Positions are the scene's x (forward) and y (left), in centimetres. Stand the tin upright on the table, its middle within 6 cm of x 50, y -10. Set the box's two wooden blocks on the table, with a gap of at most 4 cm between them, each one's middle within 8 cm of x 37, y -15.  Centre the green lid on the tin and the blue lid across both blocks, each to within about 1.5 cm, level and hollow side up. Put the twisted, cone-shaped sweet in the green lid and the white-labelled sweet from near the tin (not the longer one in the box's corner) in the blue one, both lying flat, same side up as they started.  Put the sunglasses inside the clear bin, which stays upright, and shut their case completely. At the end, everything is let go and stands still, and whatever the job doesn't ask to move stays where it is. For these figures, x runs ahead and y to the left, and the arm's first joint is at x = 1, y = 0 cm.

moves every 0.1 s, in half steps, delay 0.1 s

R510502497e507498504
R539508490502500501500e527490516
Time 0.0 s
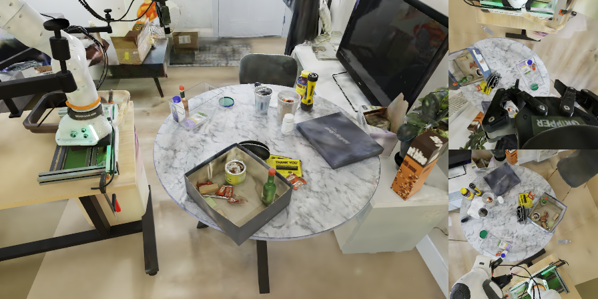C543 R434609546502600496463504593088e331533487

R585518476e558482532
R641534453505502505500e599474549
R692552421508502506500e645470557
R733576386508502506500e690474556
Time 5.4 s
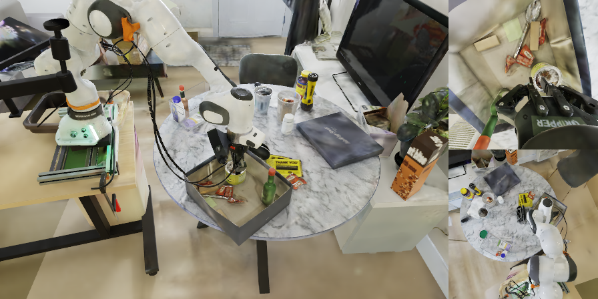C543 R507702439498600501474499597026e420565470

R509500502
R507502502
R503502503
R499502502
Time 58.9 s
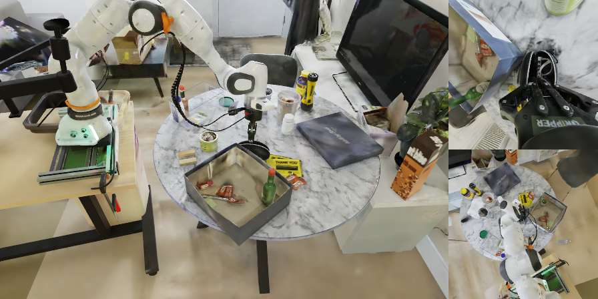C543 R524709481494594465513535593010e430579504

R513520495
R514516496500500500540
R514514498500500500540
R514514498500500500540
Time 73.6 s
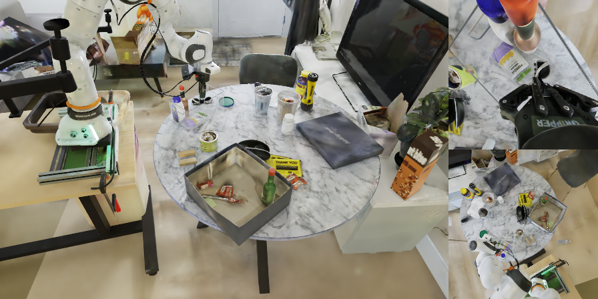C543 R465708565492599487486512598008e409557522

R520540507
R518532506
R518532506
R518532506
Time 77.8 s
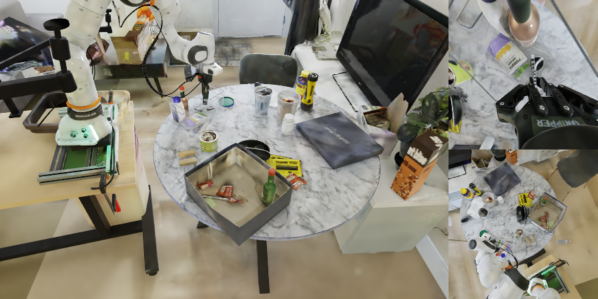C543 R469705567495599488487511598024e408557523

R497392505
R509386518501496504500
R524404537502494501500
R540424552502494501500
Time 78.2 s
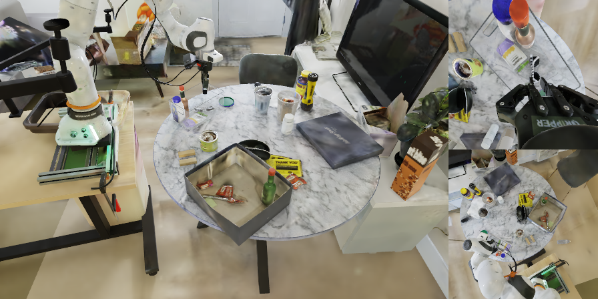C543 R470689569495599489485510598024e403550519

R551444563502494501500
R545470552
R550484557501496504500
R556494566501496504500
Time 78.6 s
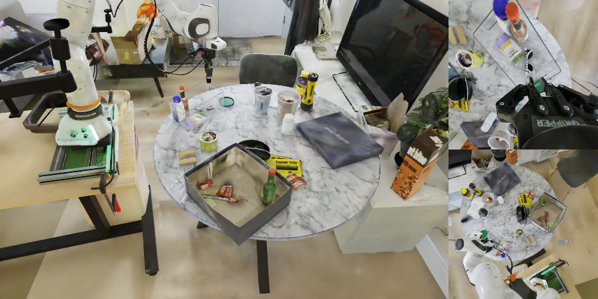C543 R476680577497600491483508598024e401549519

R566496578503496503500
R556502566
R556522566501496504500
R557540568501496504500
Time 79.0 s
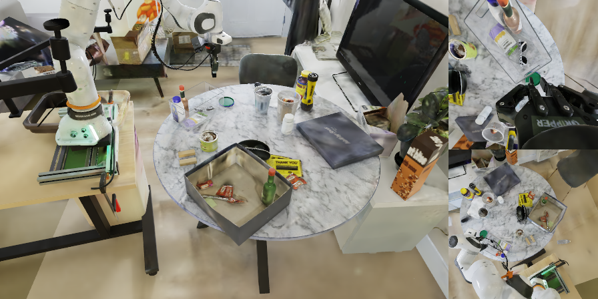C543 R483678585499600493481506598024e405553522

R563554577503496503500
R551548561
R544566549501496504500
R537582538501494504500
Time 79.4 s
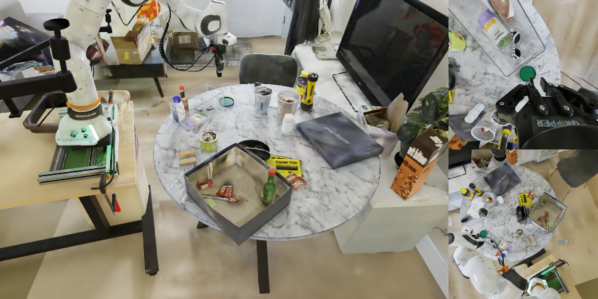C543 R489683593499600496480504598024e410560526

R534596537502494501500
R531582533
R528588528504496499500
R524588523503496497500
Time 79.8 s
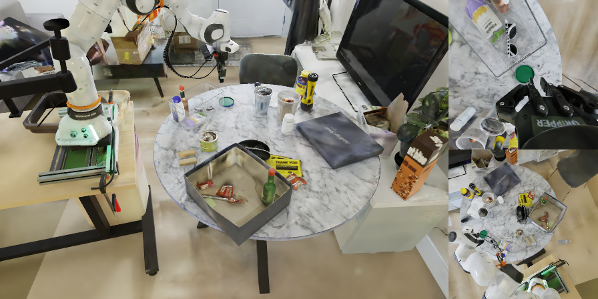C543 R490694595498600497478502597024e415568529

R523586519503496497500
R522582515
R523564510
R523556509501496496500
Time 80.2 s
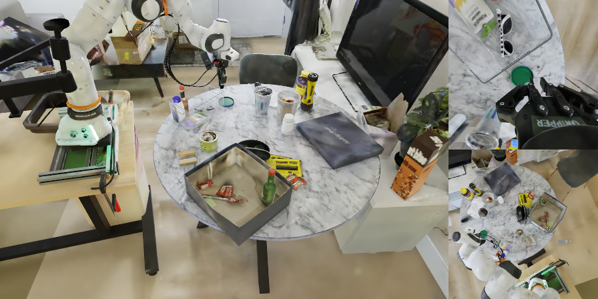C543 R490704597498600499477500597024e417573530

R524548506
R522544505
R521542503
R521540503
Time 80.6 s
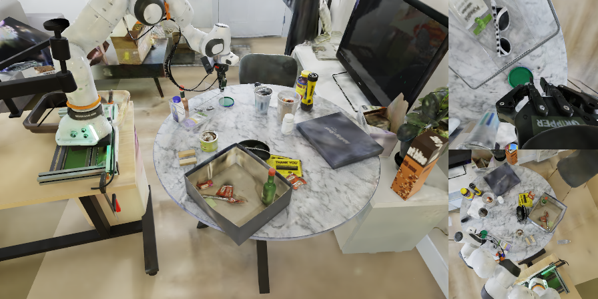C543 R491708598498600501476499597024e419576531

R523538502
R523538502
R521540503
R521534503
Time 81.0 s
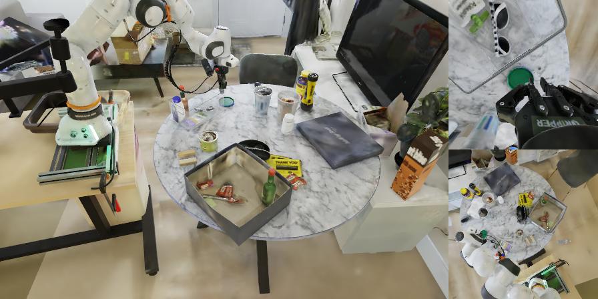C543 R491711598498600501476499597024e419578532

R521528501
R521522501497496497500
R521520501497496497500
R521518501
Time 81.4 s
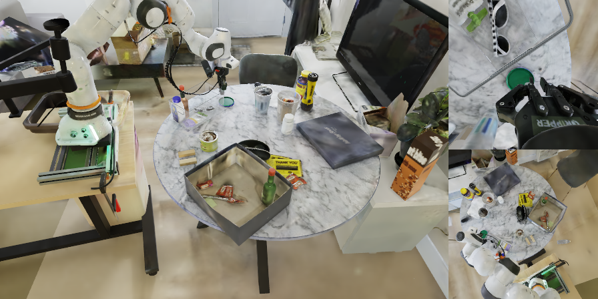C543 R491712598498600501476498597024e420580532

R519520501
R516518500
R511514501
R506508500
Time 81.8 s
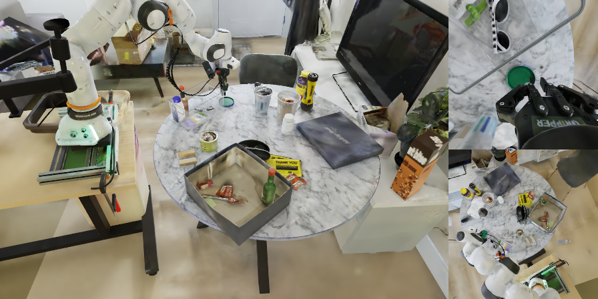C543 R493715598499600500474500597024e421582532

hold
hold
R496494499
R495494497
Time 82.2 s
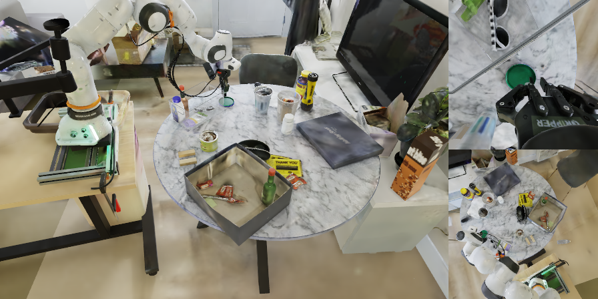C543 R494715598500600500474500597024e421583533

R493496498
R493496498
R495496497
R497496497
R497496497
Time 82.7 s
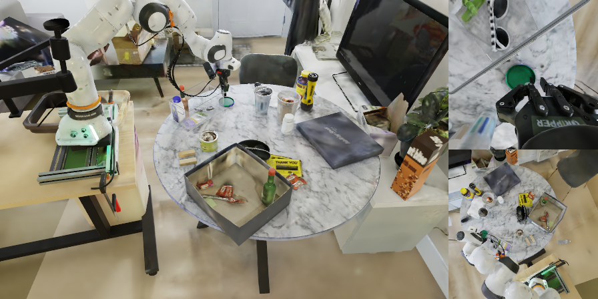C543 R494716598499600500474500597024e421583533

R497494497
R499494498
R498496499
hold
hold
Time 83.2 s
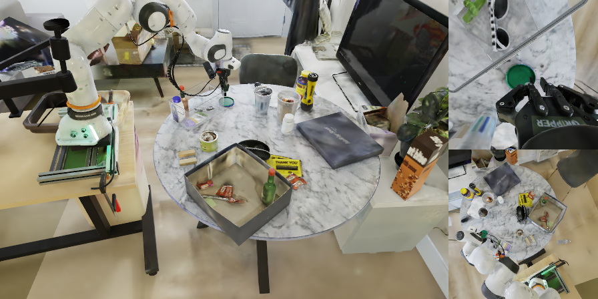C543 R494715598499600500474500597024e421583533

R497502497
R497502497
R500510500
R505516503
R506518507
R506524507
R506528509
R508532508
R511530510
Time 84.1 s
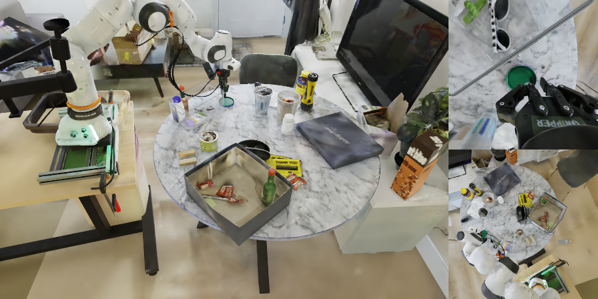C543 R493717597499600499474501597024e421583533

R513530511
R516528514
R517524516
R517522516
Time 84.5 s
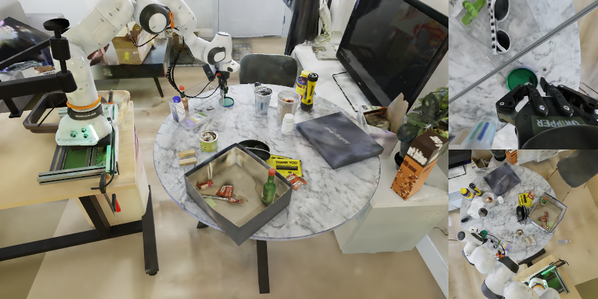C543 R492719597498600498474501597024e421584533

R517518516
R518516514
R518516514
R518516514
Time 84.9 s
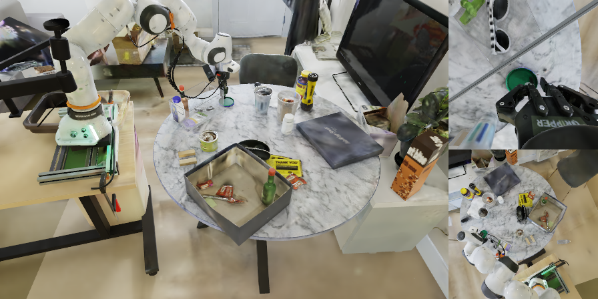C543 R493719597498600498474501597024e421585533

R514514513503500497476
R511512512503500497476
R506506509501500498479
R501506504501500498489
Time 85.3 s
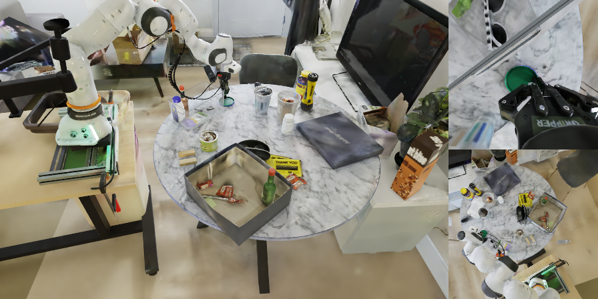C543 R495720599499600500475500597003e422587534

hold
R498504499
R497504497
R497504497
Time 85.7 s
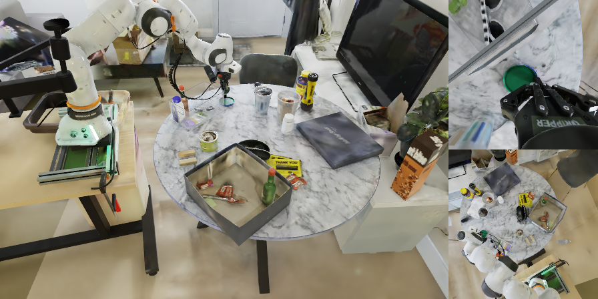C543 R495721599500600500475500597003e422587534

R497504497
R497504497
R497504497
R495504495
R495502495
R495502495
R495502495
R495502495
R495502495
R495502495
R495502495
R495502495
R495502495
R495502495
R495502495
R495502495
R495474495
R495446495
R495400495
R495354495
R490320492
R480350489498500507497
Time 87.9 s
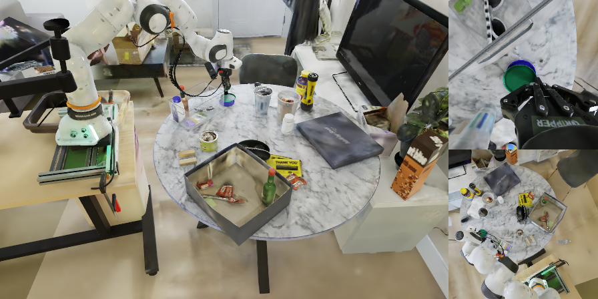C543 R498710600503600501474500597003e420582533

R472346487498500509497
R464348480499500511497
R464338474499502511497
R459360446501500510497
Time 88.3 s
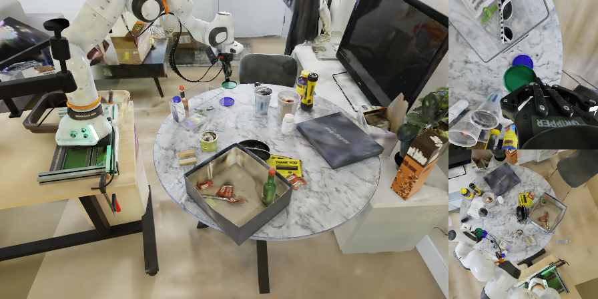C543 R499691600504600499475502597003e416570530

R453386423501500510497
R446416404501498510497
R444452395501496510497
R442474395503496510497
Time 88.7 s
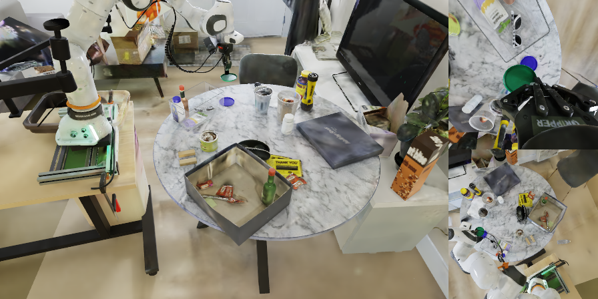C543 R497679589503600498477503597003e411561524

R445486401504494507497
R452486428506494507497
R453486430505494505497
R454484427505494505497
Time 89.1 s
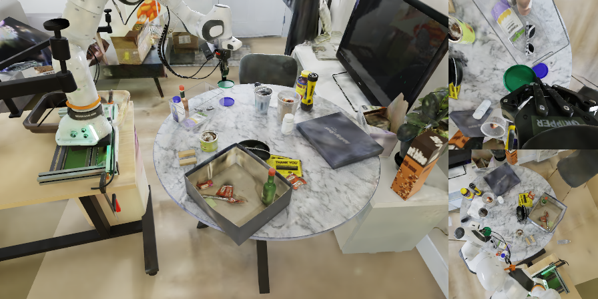C543 R494682576502600498477503597003e409555518

R454486417505494505497
R462482431505496505497
R463482427505496503497
R462484423505496503497
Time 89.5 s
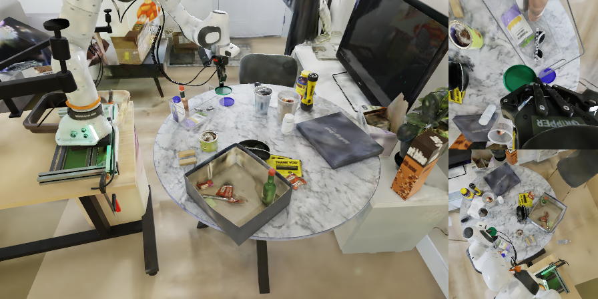C543 R491685565501600498477502597003e407552514

R459488414505496503497
R465484430505496503497
R466484426503496503497
R466484424503494503497
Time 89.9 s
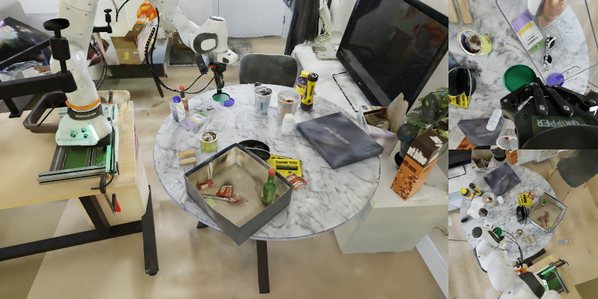C543 R488687553500600498477502597003e406549510

R464488416504494501497
R468484434504496501497
R469486427
R468486426
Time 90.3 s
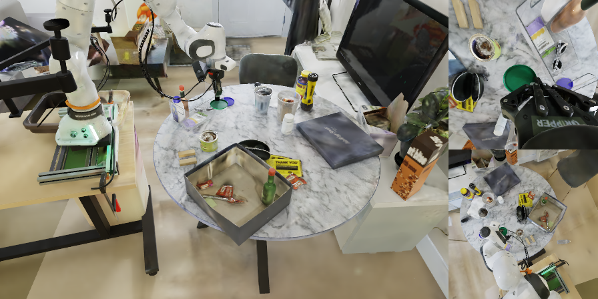C543 R485690542500600498477502597003e405547507

R468490415504496501497
R470486433504496501497
R471486429504496501497
R471488427502494501497
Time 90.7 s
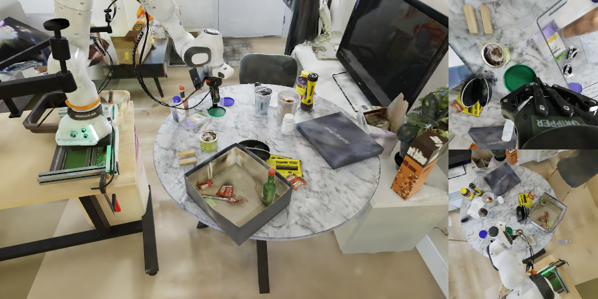C543 R483692531500600499477501597003e404546503

R468490417502494501497
R473486435
R474492432
R475498434
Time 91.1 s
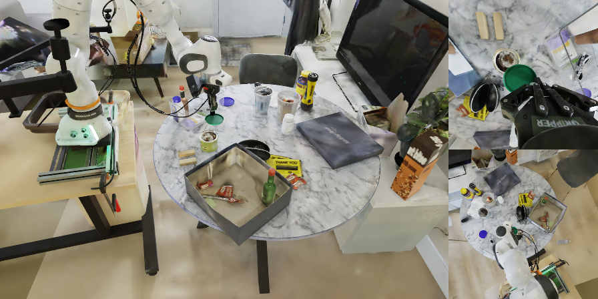C543 R480695520500600498476502597003e404545500

R474502432
R477502442
R484508463
R489514482
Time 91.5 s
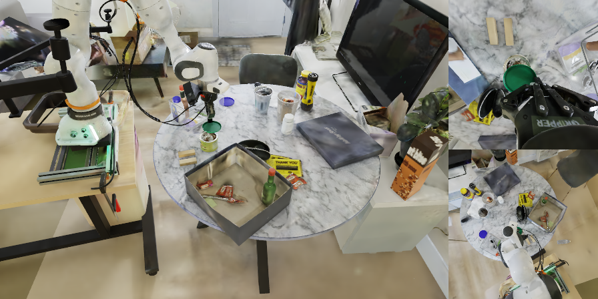C543 R478698510500600498476502597003e405546498

R493518496
R496520499
R498516499
R499512498
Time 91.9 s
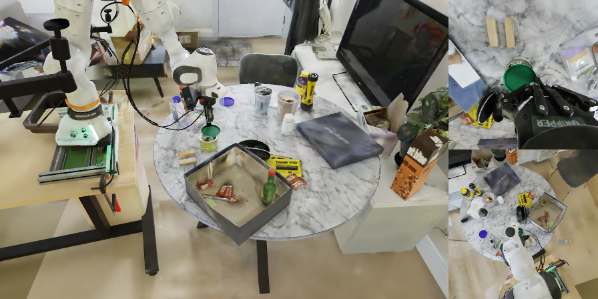C543 R477703510500600499476501597003e407547497

R501508498
R504502499
R506502498
R506502500
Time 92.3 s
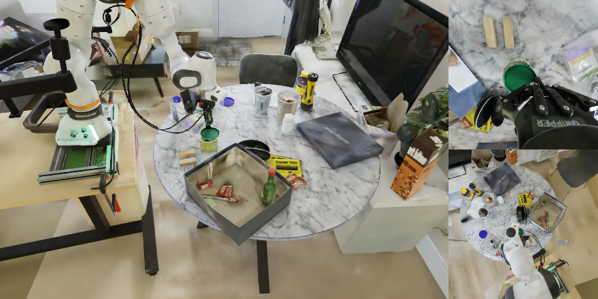C543 R476705509500600499477501597003e409549497

R508498500
R508496500
R508494500
R508494500
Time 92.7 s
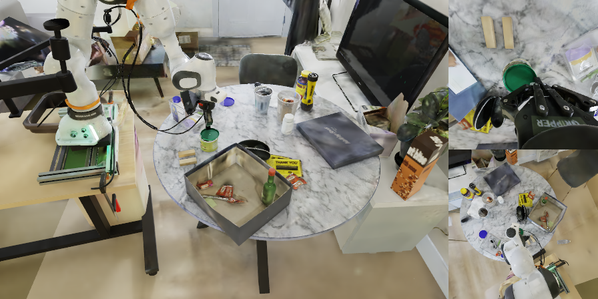C543 R476706509500600499477501597003e409549497

R508494500
R508494500
R508494500
R506494500
R502494499
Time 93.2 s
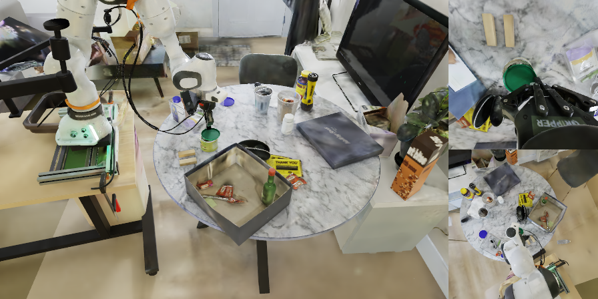C543 R477706509500600499474501597003e409549497

R498496501
R496496499
R496496499
R496496499
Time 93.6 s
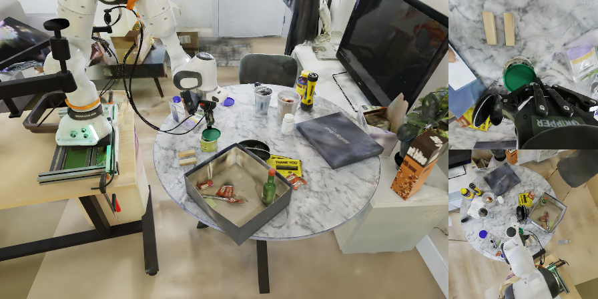C543 R477706509500600500474500597003e409549497

R498496501
R498496501
R498496501
R498496501
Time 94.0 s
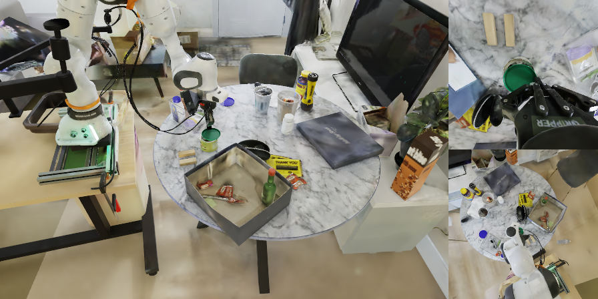C543 R477706509499600499474500597003e409549497

R498496501
R498496501502500499517
R498496501502500499517
R498496501500500500516
R496498501500500500506
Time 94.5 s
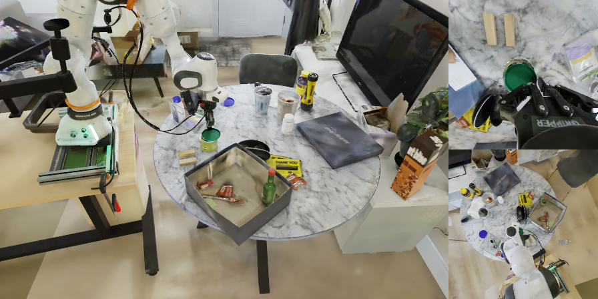C543 R477705509500600500475500597020e409549497

R497498503
R497500503
R496500501
hold
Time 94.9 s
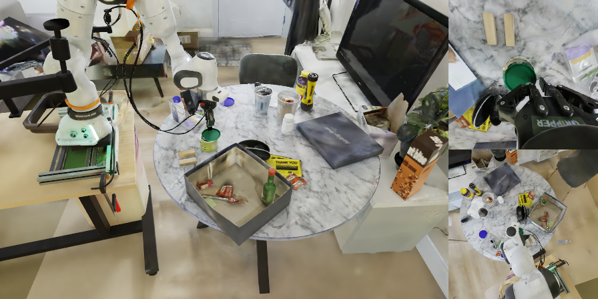C543 R477705510500600500474500597020e409549497

hold
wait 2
R498472501
R501444502
R508420539
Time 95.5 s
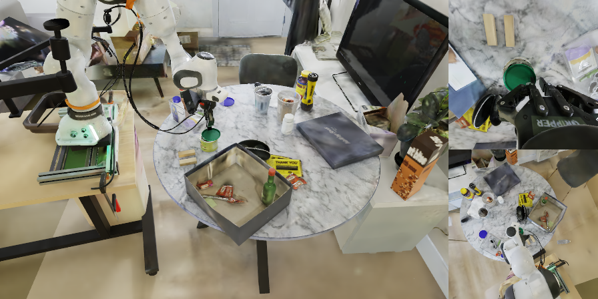C543 R477704509499600500474500597020e407547497

R513408575
R515422597
R519444605
R523464604
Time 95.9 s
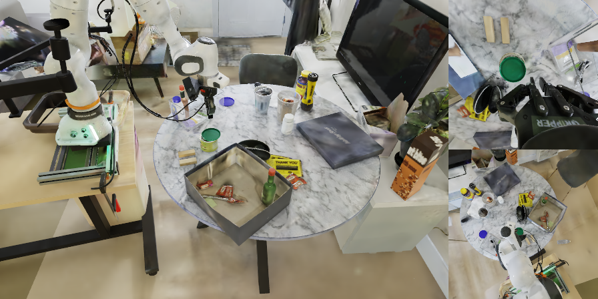C543 R478691521500600500473500596020e401543499

R520484571
R526492568
R529494571
R533492587
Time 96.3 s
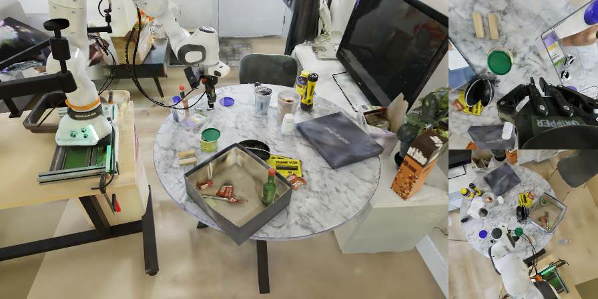C543 R479687532500600500473500596020e399542502

R531498573
R532502576
R533504580
R538504589
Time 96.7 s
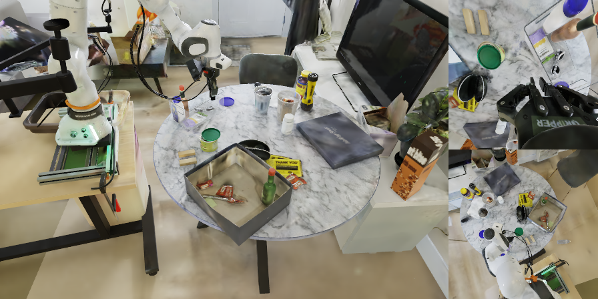C543 R481684543500600501473499596020e399543505

R533508572
R536508575
R537508579
R540506589
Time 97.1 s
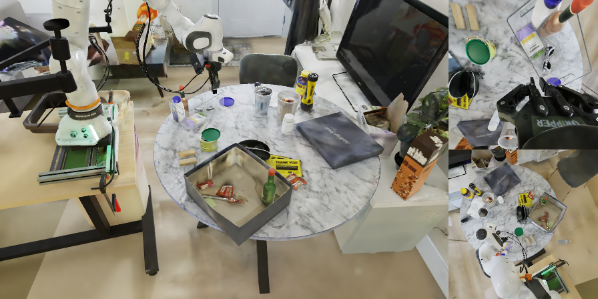C543 R483682554499600501474499596020e401545508

R535508571
R536510575
R539510579
R542508590
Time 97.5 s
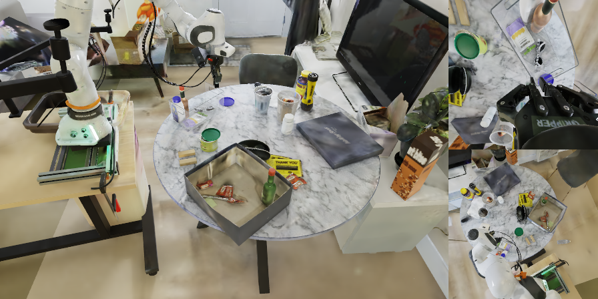C543 R485680564499600501474498596020e403547512

R537510573
R537518577
R538524581
R541528593
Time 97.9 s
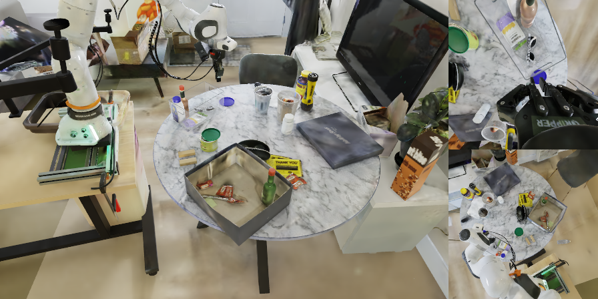C543 R487678575499600502473498596020e405550516

R536528573
R536544573
R537560573
R539570581
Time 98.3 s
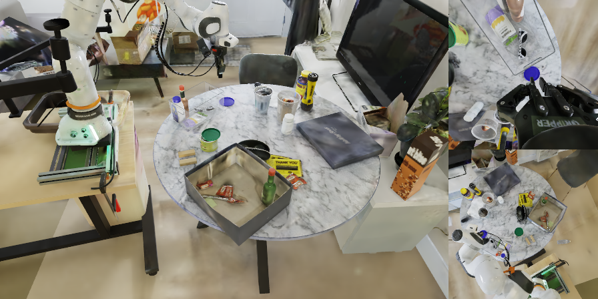C543 R489680586499600502473498596020e409556521

R538590575
R535606565495504497500
R535616555495504497500
R534594537495504497500
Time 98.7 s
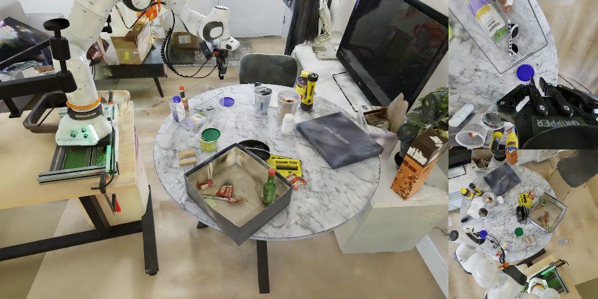C543 R490690595497600501474498596020e413564526

R534596526497502495500
R534594518496502493500
R533594514498502492500
R529590515498502492500
